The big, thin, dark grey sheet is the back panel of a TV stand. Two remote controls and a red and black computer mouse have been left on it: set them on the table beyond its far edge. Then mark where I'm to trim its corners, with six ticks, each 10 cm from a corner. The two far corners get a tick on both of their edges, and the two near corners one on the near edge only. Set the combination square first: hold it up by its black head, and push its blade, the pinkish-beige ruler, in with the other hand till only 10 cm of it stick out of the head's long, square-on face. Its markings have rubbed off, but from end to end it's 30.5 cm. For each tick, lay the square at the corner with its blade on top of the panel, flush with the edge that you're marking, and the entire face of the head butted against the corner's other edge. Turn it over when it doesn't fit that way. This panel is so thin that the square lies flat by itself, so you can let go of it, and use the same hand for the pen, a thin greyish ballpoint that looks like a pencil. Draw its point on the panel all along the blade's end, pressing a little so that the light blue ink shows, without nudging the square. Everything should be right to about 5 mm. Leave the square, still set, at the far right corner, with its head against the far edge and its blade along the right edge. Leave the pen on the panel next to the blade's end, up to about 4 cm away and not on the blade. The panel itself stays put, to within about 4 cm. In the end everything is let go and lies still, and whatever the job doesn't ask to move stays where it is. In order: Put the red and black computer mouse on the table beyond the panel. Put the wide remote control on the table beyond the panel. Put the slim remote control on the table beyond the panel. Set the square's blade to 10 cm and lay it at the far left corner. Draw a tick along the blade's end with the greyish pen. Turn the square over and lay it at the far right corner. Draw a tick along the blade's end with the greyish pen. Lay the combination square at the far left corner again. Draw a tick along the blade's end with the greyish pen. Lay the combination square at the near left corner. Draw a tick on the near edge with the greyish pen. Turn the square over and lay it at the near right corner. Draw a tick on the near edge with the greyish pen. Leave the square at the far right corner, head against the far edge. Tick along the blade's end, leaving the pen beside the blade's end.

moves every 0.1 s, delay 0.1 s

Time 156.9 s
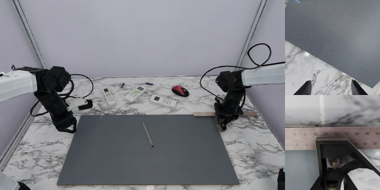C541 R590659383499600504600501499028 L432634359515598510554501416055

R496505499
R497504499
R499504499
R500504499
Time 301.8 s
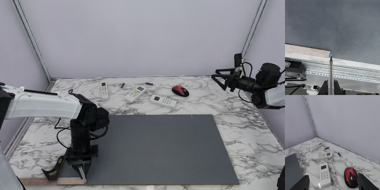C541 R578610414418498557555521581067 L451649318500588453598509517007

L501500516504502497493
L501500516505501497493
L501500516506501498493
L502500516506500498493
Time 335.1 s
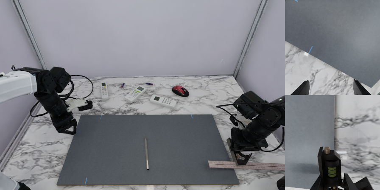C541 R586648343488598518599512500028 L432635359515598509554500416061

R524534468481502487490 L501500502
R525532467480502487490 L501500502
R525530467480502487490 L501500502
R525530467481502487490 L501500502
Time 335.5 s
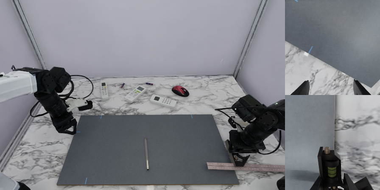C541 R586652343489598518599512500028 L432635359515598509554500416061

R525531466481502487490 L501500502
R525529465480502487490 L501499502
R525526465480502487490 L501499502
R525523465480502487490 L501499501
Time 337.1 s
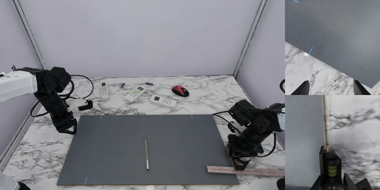C541 R588658342493599513600507497028 L432635359515598510554500416061

R514505472488499493490
R514505473488499493490
R513504476489499494490
R505499488495500498490
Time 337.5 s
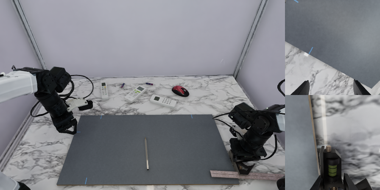C541 R593661334502600500600498497029 L432635359515598510554500416061

R495493505502500503490
R494493508503499503490
R494493508503500503490
R494493508503499503490
R494493508503500503490
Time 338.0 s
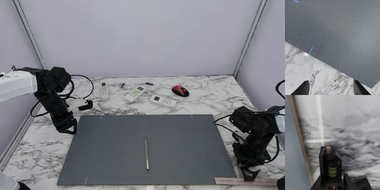C541 R594661333502600499600498497028 L432635359515598510554500416061

R493494510504500503490
R492494512505500504490
R491495514506500504490
R491496513506501504490
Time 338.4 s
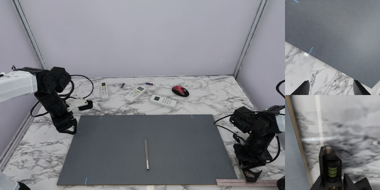C541 R594660332503600497600497498028 L432635359515598510554500416061

R493498510505501503490
R495500507503501503490
R496500504
R497500503
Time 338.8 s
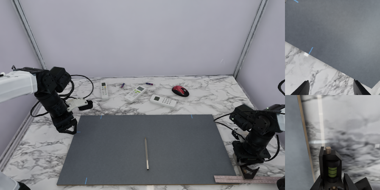C541 R593659335501600501600499498028 L432635359515598510554500416061

R498500501
hold
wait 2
R499500499
R497501499500499499490
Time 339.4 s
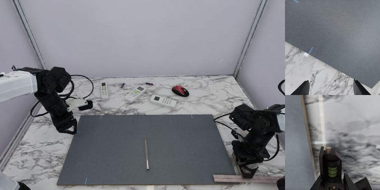C541 R592659335500600502600500498028 L432635359515598510554500416061

R494502498
R492502499
R493502499500499500490
R494502500
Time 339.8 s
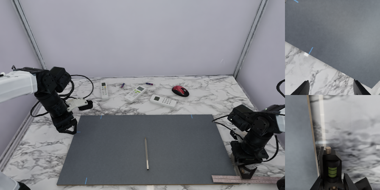C541 R591659335500600502600501498028 L432635359515598510554500416061

R494503500
R494502500
R494502500
R496502500
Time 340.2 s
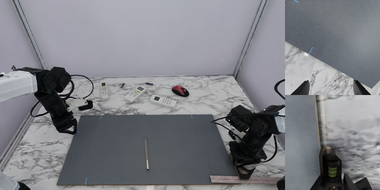C541 R589659334499600503600501498028 L432635359515598510554500416061

R497502500
R497502501
R497502501
R497502501
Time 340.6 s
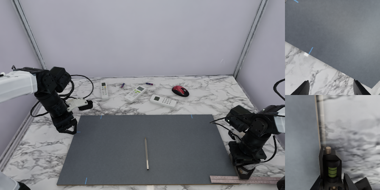C541 R589659334500600502600500499028 L432635359515598510554500416061

R497501501
R498501501
R498500501
R498500501
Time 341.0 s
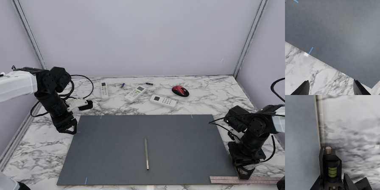C541 R589660334501600502600499499028 L432635359515598510554500416061

R498500501
R498500501
R498500501
R498500501
R498500501
R498500501
R498500501
R498500501500499501531
R498500501500499501531
R496491501501499501528
R501486497
R492476496505499496482
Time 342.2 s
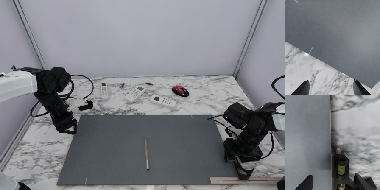C541 R585657337496600504600504499057 L432635359515598510554500416061

R481468498509500495482
R473476499512500495489
R475489502513503493500
R480501506513506491500
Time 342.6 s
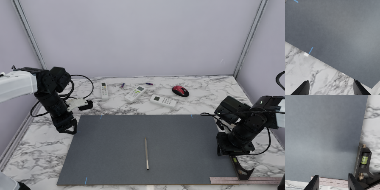C541 R571646337490598515599510505040 L432635359515598510554500416061

R478506512515507491500
R474505518518507492500
R471503522520506494500
R470502523521506495500
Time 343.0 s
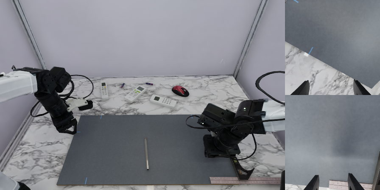C541 R561647337493597523600506505040 L432635359515598510554500416061

R470501525522505495500
R470500525523505495500
R469500525523505495500
R469499526524505495500
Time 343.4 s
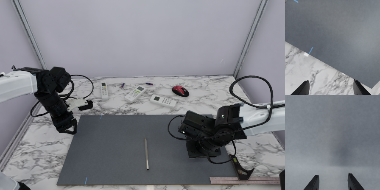C541 R544648341492592538600506504040 L432635359515598510554500416061

R470499526524504495500
R471498526524504495500
R471497526524504495500
R471496526524504495500
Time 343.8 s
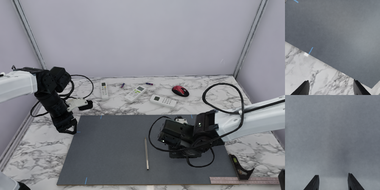C541 R530648345492585552600507504040 L432635359515598510554500416061

R471496526525504495500
R471496526525503495500
R473495525525503494500
R486495522520503494500
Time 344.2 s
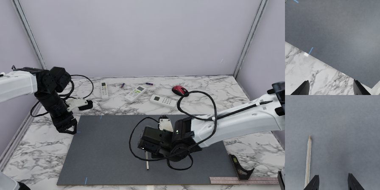C541 R517648348490577563600508505040 L432635359515598510554500416061

R490497520519504493500
R495499519518504493500
R493500518518503493500
R496503516517503492500
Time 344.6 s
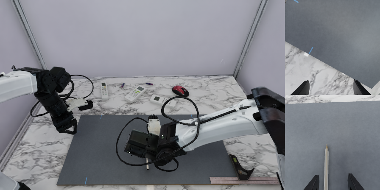C541 R507648351490569572599509505040 L432635359515598510554500416061

R500501515516503492500
R501498515515503493500
R507497513513503493500
R509500512512502493500
